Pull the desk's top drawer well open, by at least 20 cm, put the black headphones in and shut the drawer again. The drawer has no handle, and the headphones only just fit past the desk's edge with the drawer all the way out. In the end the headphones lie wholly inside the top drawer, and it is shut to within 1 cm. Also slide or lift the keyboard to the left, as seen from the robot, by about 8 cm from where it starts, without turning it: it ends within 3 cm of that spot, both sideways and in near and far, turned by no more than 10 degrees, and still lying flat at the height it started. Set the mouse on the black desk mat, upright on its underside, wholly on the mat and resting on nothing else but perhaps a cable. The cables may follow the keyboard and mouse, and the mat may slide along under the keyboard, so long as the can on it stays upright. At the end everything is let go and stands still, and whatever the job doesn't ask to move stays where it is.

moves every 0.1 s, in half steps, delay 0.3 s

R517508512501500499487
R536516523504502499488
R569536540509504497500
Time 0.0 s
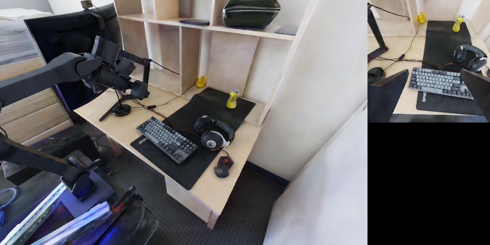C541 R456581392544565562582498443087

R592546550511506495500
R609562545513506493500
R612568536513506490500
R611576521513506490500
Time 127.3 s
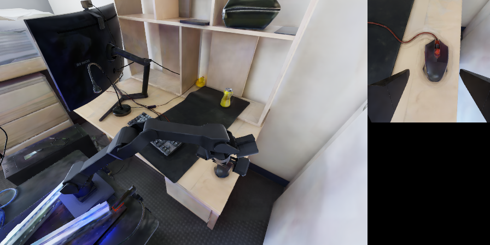C541 R541638344525588541588497452084

hold
hold
hold
hold
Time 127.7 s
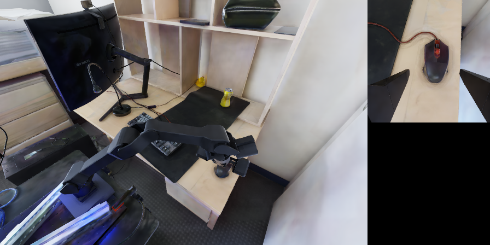C541 R541638344525588541587498451084

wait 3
R507512502500504500500
R513526507499506501500
R520540512500508503500
R521548516500510503500
R522552517500508500500
R521550522
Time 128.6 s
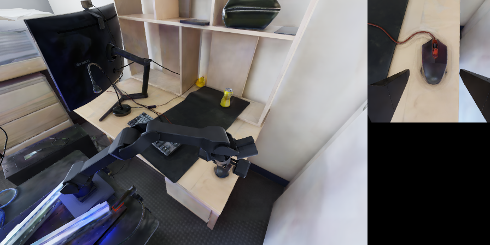C541 R543641344526588540586497449084

R515544519
R511536514
R507518507
R503506503
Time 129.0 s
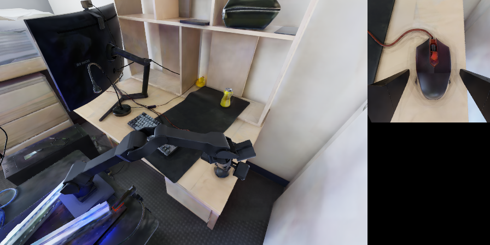C541 R547651348528588539584498446084

hold
hold
hold
hold
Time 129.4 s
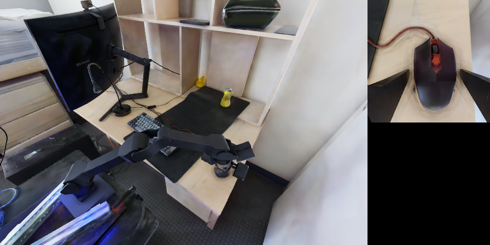C541 R548655349528588538584498446084

R501500501500502500495
R500500500500502500495
R500500500501500501490
R500500500500500500490
R500500500500500500490
R497502500500500503490
R500500500500500500495
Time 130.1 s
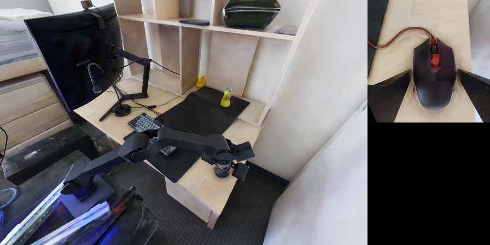C541 R548655349528588538583498445073

R500500500500500500490
R500502497500500500490
R500500500500500500495
R500500500500500500490
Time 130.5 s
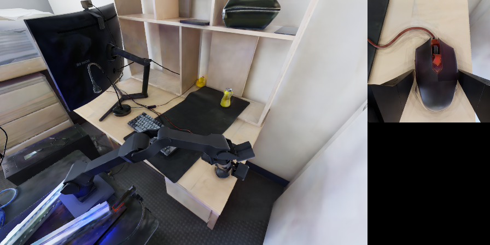C541 R548655349527588539583498445066

R500500500500500500495
R500502500500500500495
R501498501500500500495
R500500500500500500505
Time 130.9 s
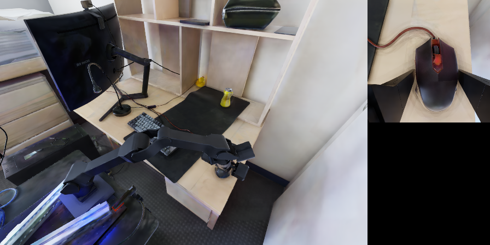C541 R548655349528588539583498445065

hold
hold
hold
hold
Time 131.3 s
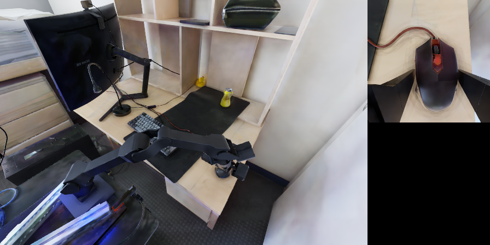C541 R548655349528588539583498445065

R494480503
R490464510
R473448526500502500500
R460440539500504500500
R445456544
